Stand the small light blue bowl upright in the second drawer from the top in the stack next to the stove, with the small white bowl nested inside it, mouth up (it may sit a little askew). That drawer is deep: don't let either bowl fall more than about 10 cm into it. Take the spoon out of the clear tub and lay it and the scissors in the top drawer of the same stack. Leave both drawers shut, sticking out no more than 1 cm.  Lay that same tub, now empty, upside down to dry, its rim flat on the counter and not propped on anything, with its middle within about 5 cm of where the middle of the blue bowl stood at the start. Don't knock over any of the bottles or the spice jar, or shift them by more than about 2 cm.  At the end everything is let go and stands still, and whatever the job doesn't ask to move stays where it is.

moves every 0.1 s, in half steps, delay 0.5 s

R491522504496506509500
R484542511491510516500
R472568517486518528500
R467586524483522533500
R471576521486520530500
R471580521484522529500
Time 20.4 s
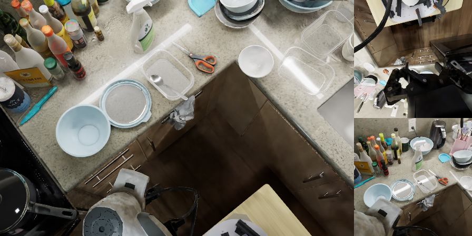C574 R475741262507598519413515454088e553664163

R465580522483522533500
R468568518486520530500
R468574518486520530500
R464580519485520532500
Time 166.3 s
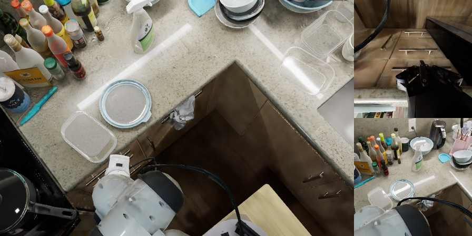C574 R437840295474591532423500436000e480688249

R482510519
R485506515
R487500514
R489494512
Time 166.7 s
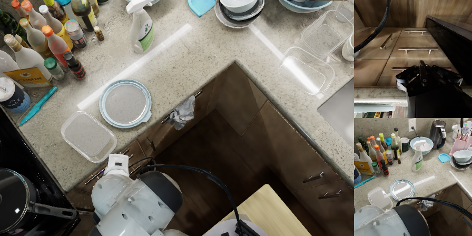C574 R436840296474591532423500436000e479689249

R492490511
R492488511
R492488511
R492488511
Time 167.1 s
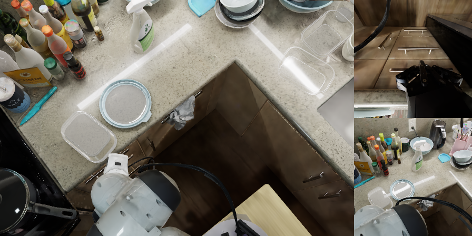C574 R435842297473590533423500436000e478691250

R492488511
R492488511
R492488511
R492488511
R512478492496502497514
R530468473493502495511
R550456455488500489527
R566446434482500486517
R582442417479500484515
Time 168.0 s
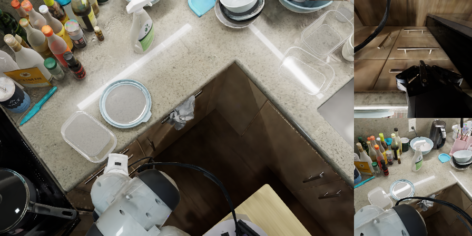C574 R435843297473590533423500436000e478692250

R600424400474500478528
R614410388468500475522
R599426404474500478540
R591404410474500478532
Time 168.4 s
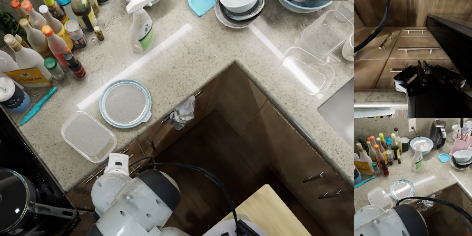C574 R436841297473591533423500436020e479690249

R589392414474500478523
R584390417474500478528
R576392417475498481518
R563424421480498486510
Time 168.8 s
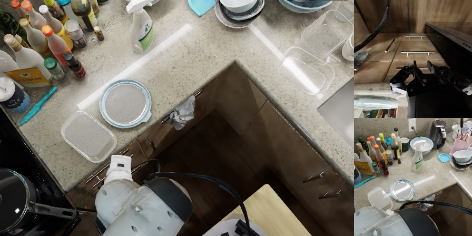C574 R443832290478594526423500436047e485678243

R553460427484498489500
R548490434485500491500
R544508442487500491500
R541514449487500491500
